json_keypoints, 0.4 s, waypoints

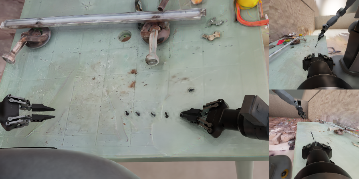R 407 -82 11, 34 84 -42, 94 -34 9, 8. L 392 254 92, 18 -85 -49, -98 -17 -6, 19. Camera -18 -192 852, 51 24 -83, 7 -97 -24
{"right": {"points": [366.5, -182.9, 61.6, 394.4, -77.1, 10.2, 420.5, -86.5, 12.6]}, "left": {"points": [369.9, 356.4, 151.1, 372.3, 250.8, 90.9, 410.8, 257.5, 93.4]}}

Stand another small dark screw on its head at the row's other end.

{"right": {"points": [364.7, -185.0, 55.6, 394.3, -79.9, 4.5, 416.1, -87.6, 6.4]}, "left": {"points": [369.9, 356.4, 151.1, 372.1, 250.7, 90.9, 411.2, 257.6, 93.4]}}
